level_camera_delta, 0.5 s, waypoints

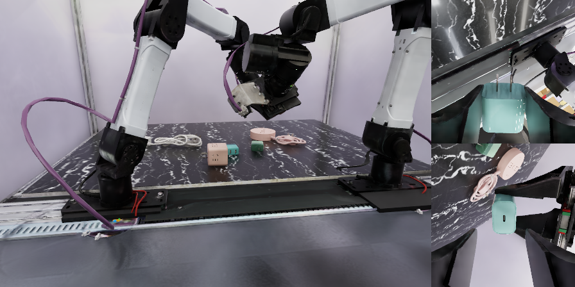R 153 94 654, -16 65 74, -50 -70 51, 52. L 159 123 718, 53 84 -9, 84 -52 11, 42. Camera 282, 0 30 95, 100 0 0

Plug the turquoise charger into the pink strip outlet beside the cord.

R506495506505502497501 L500502501500501500458
